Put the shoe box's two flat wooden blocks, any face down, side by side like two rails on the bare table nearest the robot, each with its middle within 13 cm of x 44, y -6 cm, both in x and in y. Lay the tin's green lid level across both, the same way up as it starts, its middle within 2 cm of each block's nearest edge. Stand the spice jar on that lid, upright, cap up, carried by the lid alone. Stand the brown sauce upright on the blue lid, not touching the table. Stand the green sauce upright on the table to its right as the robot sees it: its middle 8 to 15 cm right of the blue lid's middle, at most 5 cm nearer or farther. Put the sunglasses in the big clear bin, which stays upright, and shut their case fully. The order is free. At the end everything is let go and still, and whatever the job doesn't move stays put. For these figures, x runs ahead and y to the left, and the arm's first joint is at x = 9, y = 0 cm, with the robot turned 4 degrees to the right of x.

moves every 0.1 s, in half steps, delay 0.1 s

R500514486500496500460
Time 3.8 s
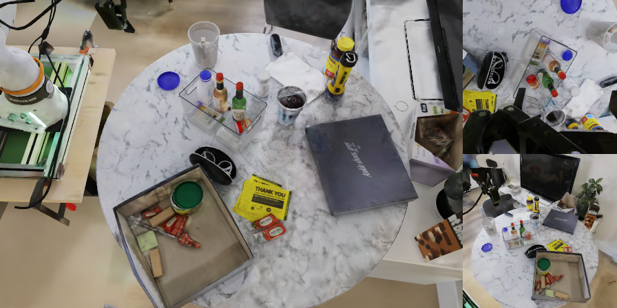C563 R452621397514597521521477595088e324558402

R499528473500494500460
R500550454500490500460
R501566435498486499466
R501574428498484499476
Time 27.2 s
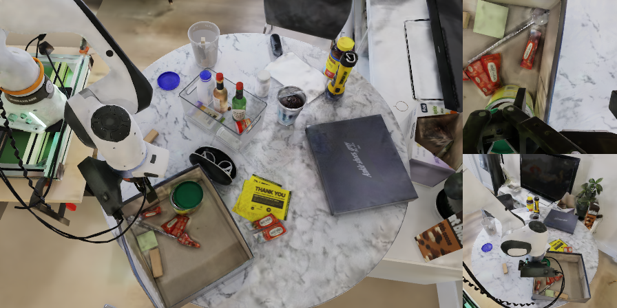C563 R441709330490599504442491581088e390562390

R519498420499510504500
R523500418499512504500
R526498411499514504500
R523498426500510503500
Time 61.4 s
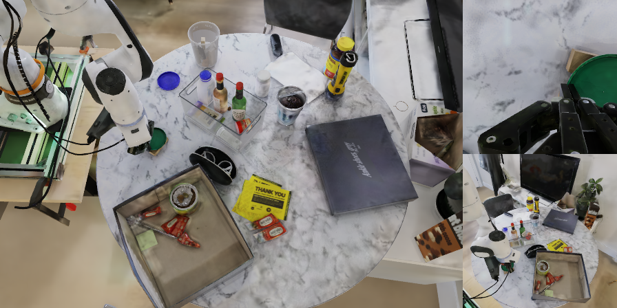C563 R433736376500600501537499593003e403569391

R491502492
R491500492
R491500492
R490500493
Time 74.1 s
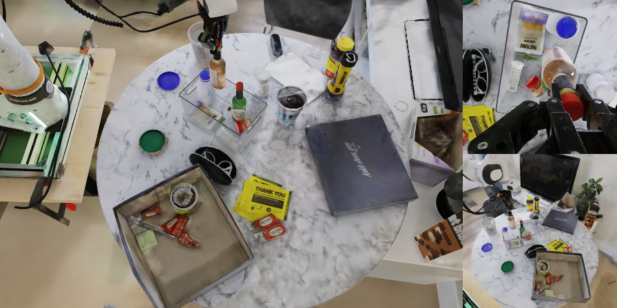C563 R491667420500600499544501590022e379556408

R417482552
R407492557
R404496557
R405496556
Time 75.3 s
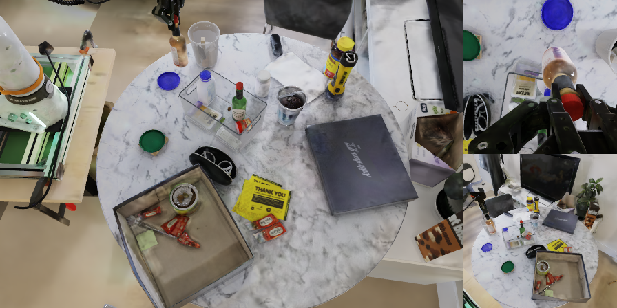C563 R459666441499600499544501590022e359553396

R444502539
R447516538
R449532535
R452540535
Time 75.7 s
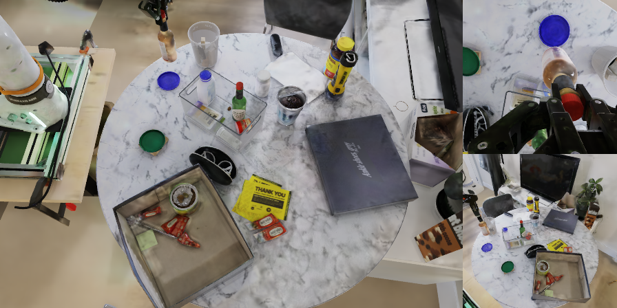C563 R450668447499600499544501590022e355553393

R459562530
R471576524
R484570516
R496580509
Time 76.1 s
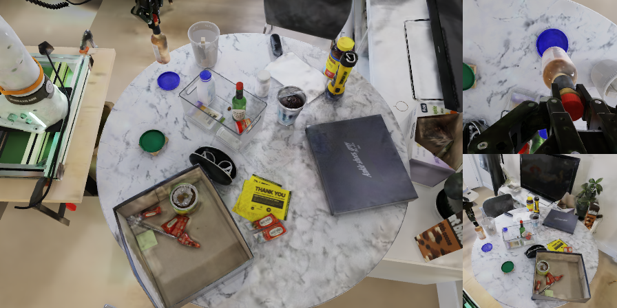C563 R443677450500600500544500590022e356553394

R505588506
R510580507
R511582505
R514578505
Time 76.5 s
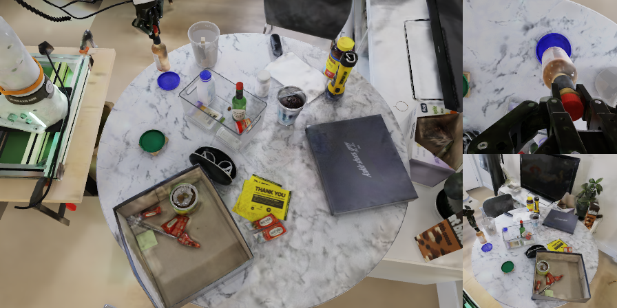C563 R442689451500600500543500590022e362552400

R514574505
R514556505
R512550504
R509542504
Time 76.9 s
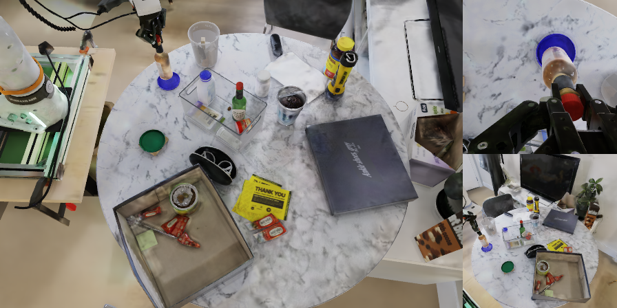C563 R442696451501600499543501590022e366553405

R509538504
R508532503
R508530503
R508528503
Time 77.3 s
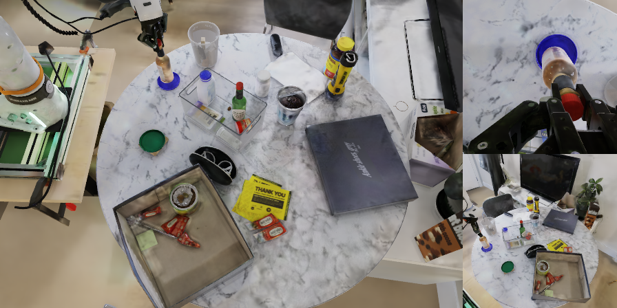C563 R442699451501600498544501590022e369553407

R506530502
R506530502
R506528502
R507524500
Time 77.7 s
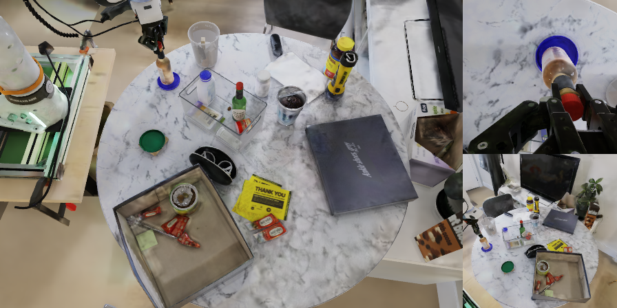C563 R442702451501600499544501590022e371554409

R509518501
R509514501
R509510501
R509510501
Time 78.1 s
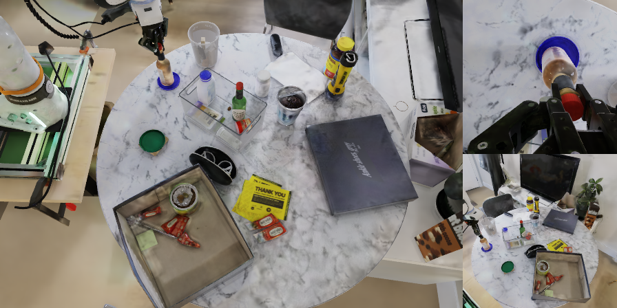C563 R442703451500600499545501590022e372554410

R509508501
R507508500
R508506499
R507504500
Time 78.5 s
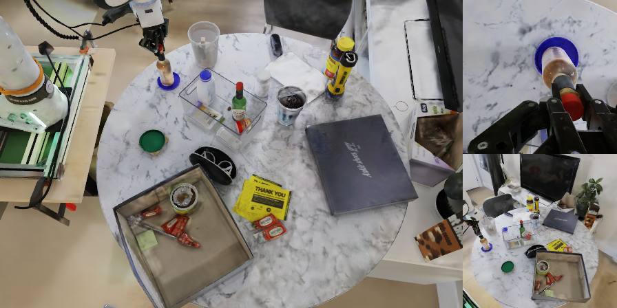C563 R442704451500600500544500590022e373554411

R506500502
R506500502
hold
hold
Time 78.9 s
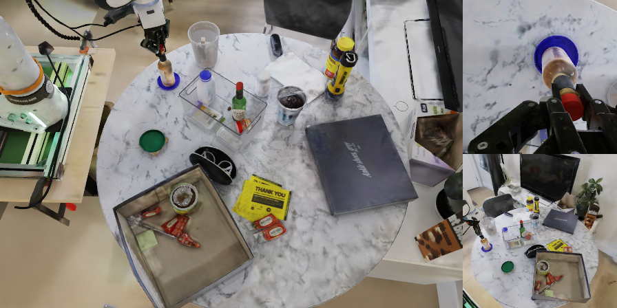C563 R443704451500600500544500590022e374555412

hold
hold
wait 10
R497498500500500500528
R497498500500500500528
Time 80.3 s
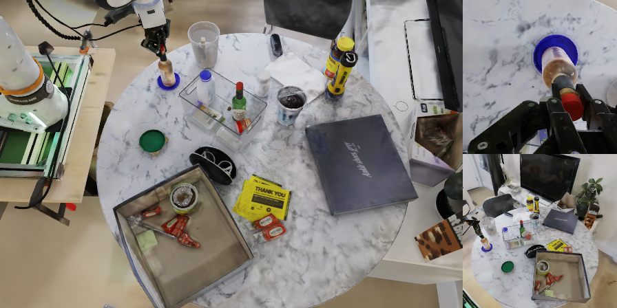C563 R443704451500600500544500590027e374555412

R497498500500500500528
R497498500500500500519
R498482499500500500509
R498464499
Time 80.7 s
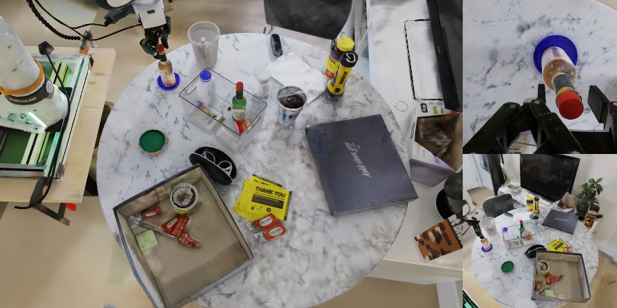C563 R443704451500600500544500590050e373554411

R497440498
R497420498
R521422480498500499505
R544430465500502497505
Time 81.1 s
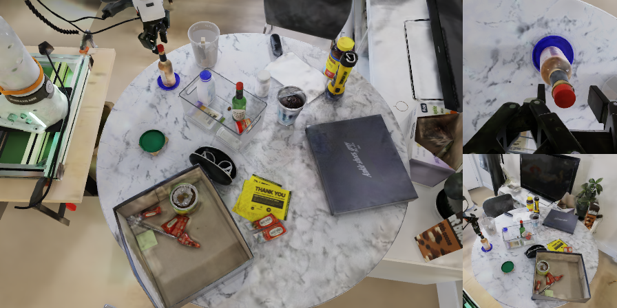C563 R443696452499600501544500590051e369553407

R555450453
R570474441
R579492436
R586502436493498500500
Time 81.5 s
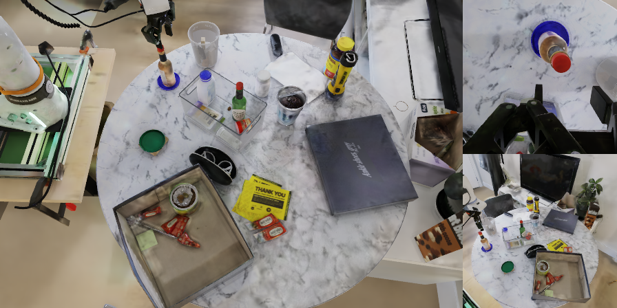C563 R451688447501600503545497589055e367553403

R592510435492498501500
R595516437493498503500
R596518440495500504500
R597520441
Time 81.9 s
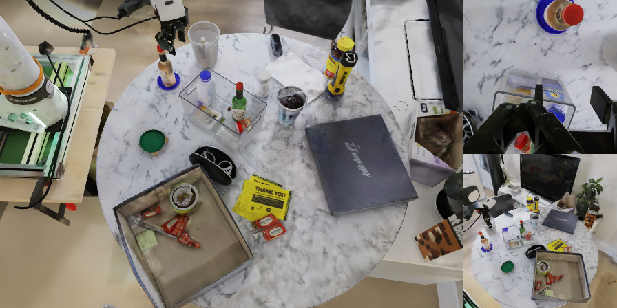C563 R463688438501600502545497589055e371554405

R598520439
R598520439494498501500
R598520439494498501500
R597520441495498504500
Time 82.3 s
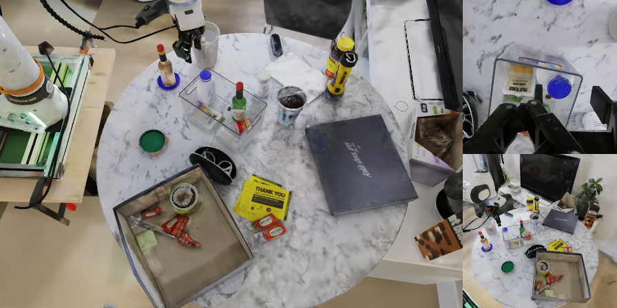C563 R476688430502600502545497589055e379556409

R596518440495500504500
R598518439
R599520438
R596522440
